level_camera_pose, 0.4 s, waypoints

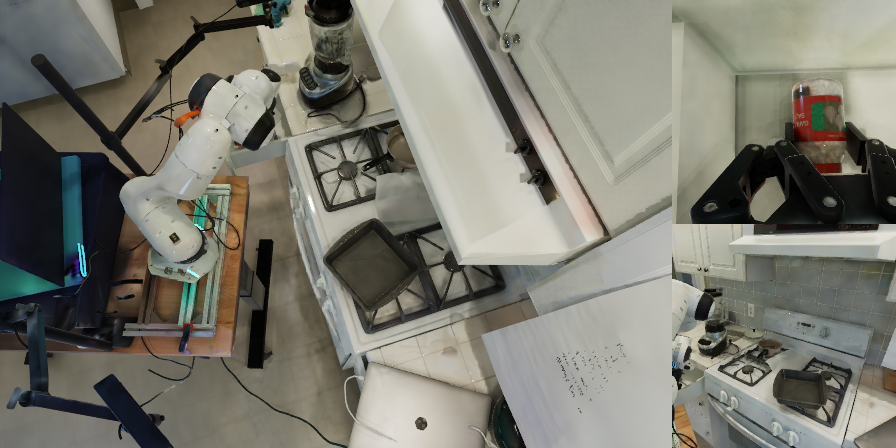R -350 1554 904, -41 90 -16, -29 3 96, 46. Camera 1404, 0 94 34, 100 0 0
R413889476459590484471503596046

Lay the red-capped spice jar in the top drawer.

R413889477460591488470500595005
